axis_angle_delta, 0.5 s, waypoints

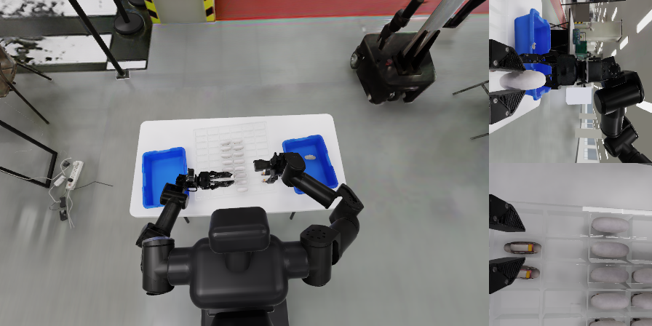R 412 -165 71, -2 22 -98, 99 10 0, 32. L 384 25 165, 1 -100 0, -100 -1 0, 23. Camera 6 -22 1328, 37 -2 -93, -5 -100 0

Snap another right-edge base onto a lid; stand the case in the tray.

right position: 0.4 0.1 -2.0; rotation: -0.99 -0.12 0.03 12.5; gripper: 3.3
left position: 0.0 0.0 0.0; gripper: 0.0
